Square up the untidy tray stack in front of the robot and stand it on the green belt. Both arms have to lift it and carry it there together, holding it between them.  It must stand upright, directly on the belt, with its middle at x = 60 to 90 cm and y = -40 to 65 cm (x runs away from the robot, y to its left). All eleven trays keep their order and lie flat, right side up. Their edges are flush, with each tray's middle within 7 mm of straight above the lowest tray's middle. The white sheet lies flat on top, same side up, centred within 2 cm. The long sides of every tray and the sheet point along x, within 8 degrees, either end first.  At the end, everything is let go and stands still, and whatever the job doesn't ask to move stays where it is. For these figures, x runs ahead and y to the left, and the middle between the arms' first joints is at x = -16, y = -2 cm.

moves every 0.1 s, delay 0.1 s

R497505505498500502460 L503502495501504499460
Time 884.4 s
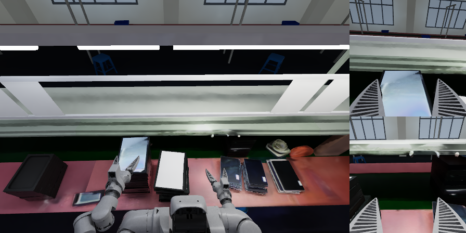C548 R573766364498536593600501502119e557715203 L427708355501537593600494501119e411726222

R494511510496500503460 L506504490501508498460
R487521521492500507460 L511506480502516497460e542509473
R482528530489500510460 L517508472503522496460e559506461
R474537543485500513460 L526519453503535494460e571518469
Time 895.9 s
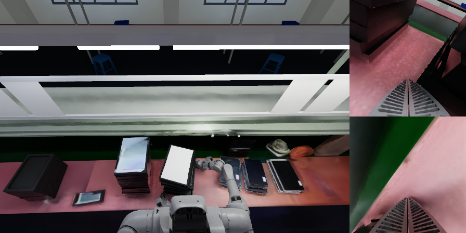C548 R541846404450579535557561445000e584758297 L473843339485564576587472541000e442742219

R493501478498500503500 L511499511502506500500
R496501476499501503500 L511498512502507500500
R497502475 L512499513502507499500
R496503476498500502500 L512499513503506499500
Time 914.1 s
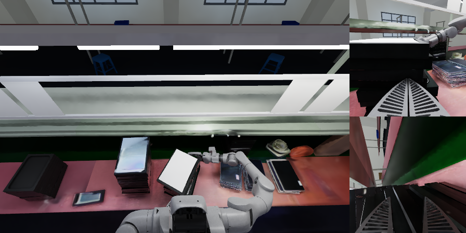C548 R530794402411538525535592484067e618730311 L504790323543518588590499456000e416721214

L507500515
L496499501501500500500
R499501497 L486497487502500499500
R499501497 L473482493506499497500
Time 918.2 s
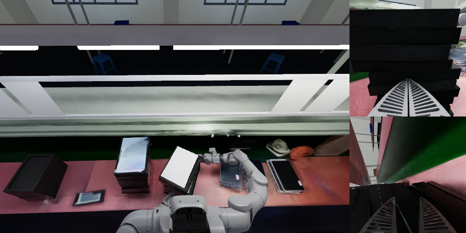C548 R534805402412543519540590484049e612731319 L496804332543528586590499456000e412725220

R505498515 L491500486
R501507510500500498500 L494510490497499501500
R498517505498501495500 L498520494495500503500
R498540501496502490500 L499540496490500506500
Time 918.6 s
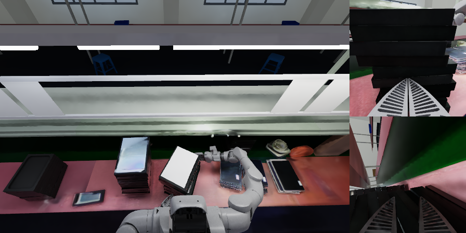C548 R536807406413545519542589483049e607731324 L494806328542530586590499456000e412723219

R499554501494503487500 L501553498487500507500e511511499
R497560500493503485500 L501559498485499508500e514516501
R496562499493503485500 L500561499485499508500
R495548498495502489500 L501546502489500506500
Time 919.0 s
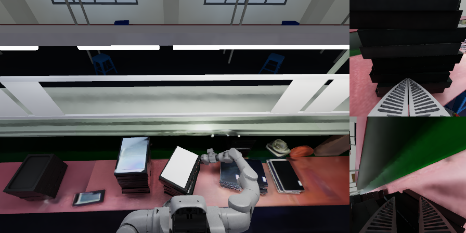C548 R537828406424563518558577475049e602734326 L495827326538549578590499456000e415727220

R494533497496501493500 L501533505492500505500
R492516493498501497500 L504516509496500503500
R490505489 L506505514
R493501486 L507499516
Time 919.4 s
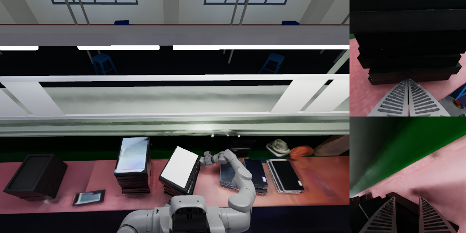C548 R534839404430570516565571471049e597737326 L496839328536559572590500456000e418733222

R495503484 L507499515
R497502490 L504498511
R499502495 L502497507
R500500500 L500500500500500500500
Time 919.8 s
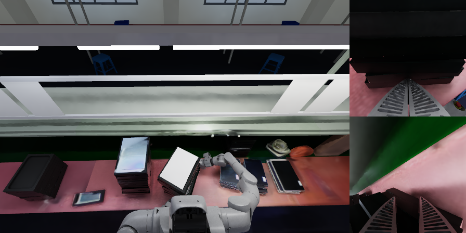C548 R533839400431570517565571471049e602738320 L497840330535560572590500456000e419735224

L500500500
L498499496
L497499496
L498500497
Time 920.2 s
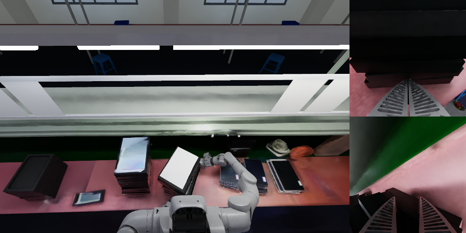C548 R533840401431570516565570471049e602738321 L497840330535560571590499456000e419735224

hold
hold
R504501507501500500500 L493493494503500499500
R509502515 L488487489505499498500
R508500515 L489467491509499496500
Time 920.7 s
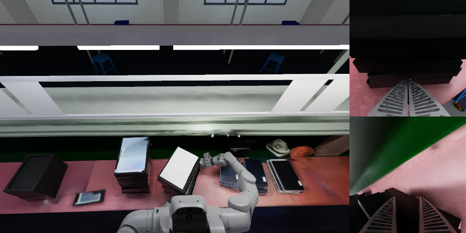C548 R534840401431570516565571471049e600738322 L496838329536558573590500456000e418733223

R502497511 L493447497514500493500
R501499504 L497451500513501493500
R502500502 L497465498509501495500
R502500502 L498483498504500498500
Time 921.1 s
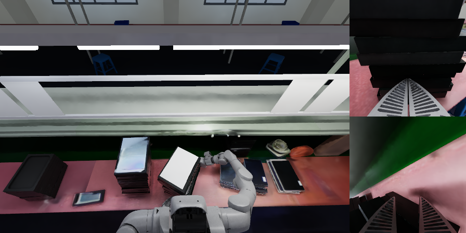C548 R535840404430570516564571471049e597737326 L494821328540542581590499456000e414727220

R502500502 L499495498
R502500502
R502500502
R501500502
hold
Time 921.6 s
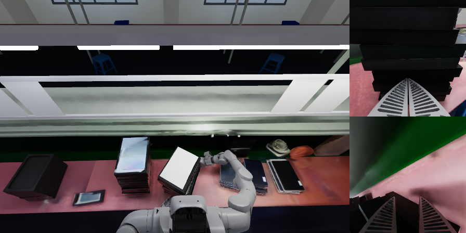C548 R535840404430570516564571471049e597737326 L493818328540540582590499456000e413726220

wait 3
L502499505
L505499509
L506501511
L507501511
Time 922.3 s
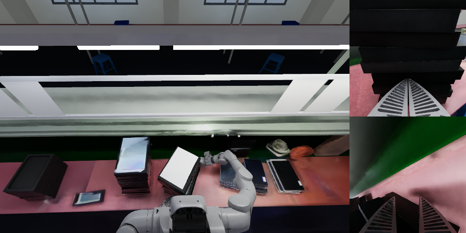C548 R535840404431570517565571471049e597737326 L494818330540540583590499457000e414726220

L505501507
L502501504
L501501501
hold
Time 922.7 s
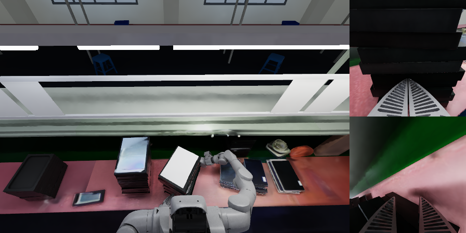C548 R535840404431570517565571471049e597737326 L495818332540540582590499457000e414728220

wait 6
R501500500500500499460 L496501493
R501500500500500499460 L492502487
R509498498499509499470 L477515488497493498500
R519497497498518498500 L464528494494485495500
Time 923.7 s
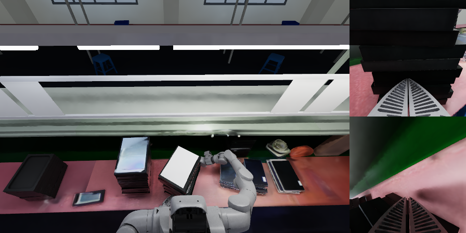C548 R535839406431570519564571470002e600737323 L493819330539540583591499457000e415727220

R537505485495526495500 L452539503491478492500
R542508480494531494500 L446544511490474491500
R542518470494532493500 L456537522491474491500
R538526463494530494500 L470527529492475491500
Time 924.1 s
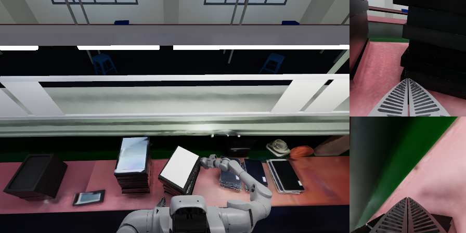C548 R548836407446574541551567446000e617737300 L476834330519548586598484487000e421731218

R529525464494524495500e511499453 L482518528493479493500
R522522468495519496500e502503464 L488512525494484495500
R506517473496511499500 L499506519496490496500
R495511480498505500500 L506503513498495498500
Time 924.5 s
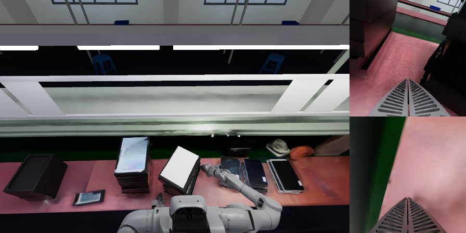C548 R560844397466579551534561429000e623736284 L469841340502555584596476514000e430738220

R491502490 L510502509
R489500492 L511501508
R489500493 L511501507
R490501493 L509501505
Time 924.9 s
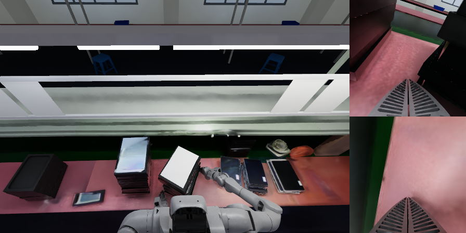C548 R558845394468579552532561428000e622737281 L473842344500555583595474517000e434741221

R493502496 L510501502
R494502499498498501500 L511501499
R494502506498496501500 L517501496500502499500
R493501512498495502500 L522501493500503499500
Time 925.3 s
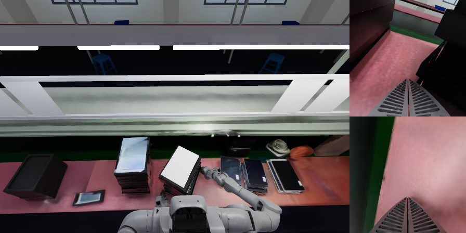C548 R558845395468579552532561428000e621738282 L476842345499555583595475518000e436743222

R492500518498494502500 L525500492500503500500
R492499521498494503500 L528500492500503500500
R490497522498493503500 L529500493500503499500
R489497521498493503500 L529500493500503499500
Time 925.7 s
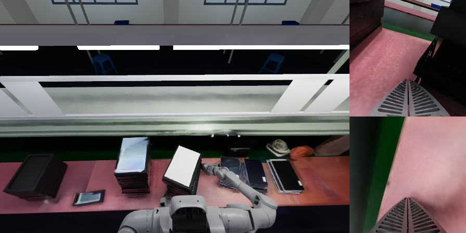C548 R558846403464580548536560429000e618740289 L485842342502556583596475515000e439743222

R487497520499493503500 L531500493500503499500
R486497519499493503500 L531500494500503499500
R485498517498493503500 L531500495500503499500
R500500500500500500500 L500500500500500500500
